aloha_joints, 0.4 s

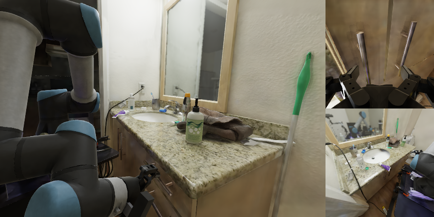R joints -293 -42 98 -103 -39 -38, 587 100 -102, -9 88 -46, -18 -47 -86, 85. Camera 846 -189 217, -61 78 -15, 79 62 4
[-5.120, -0.730, 1.715, -1.796, -0.689, -0.657, 1.00]

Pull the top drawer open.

[-5.087, -0.706, 1.739, -1.866, -0.664, -0.619, 1.00]
